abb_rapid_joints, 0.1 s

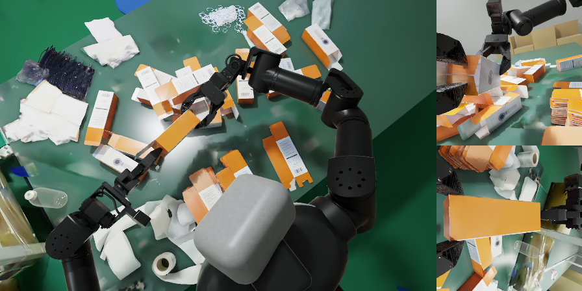R joints -56 -50 64 -80 -34 -12 67, 479 -97 213, -6 86 -51, 95 20 23, 60. L joints -19 45 -16 -103 -49 -56 -20, 431 53 260, 28 -91 -31, 15 36 -92, 25. Camera 133 29 1091, 23 -17 -96, -59 -81 0
T_ROB_R: MoveAbsJ [-56.5,-50.1,64.2,-79.8,-33.8,-11.6,66.8], vmax, fine, tool0;
T_ROB_R: g_MoveTo 60.1;
T_ROB_L: MoveAbsJ [-18.6,44.8,-15.6,-102.6,-49.2,-56.2,-19.6], vmax, fine, tool0;
T_ROB_L: g_MoveTo 25.4;

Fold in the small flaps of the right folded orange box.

T_ROB_R: g_MoveTo 46.2;
T_ROB_L: MoveAbsJ [-18.8,44.3,-16.0,-102.4,-49.5,-56.0,-19.8], vmax, fine, tool0;
T_ROB_L: g_MoveTo 24.3;
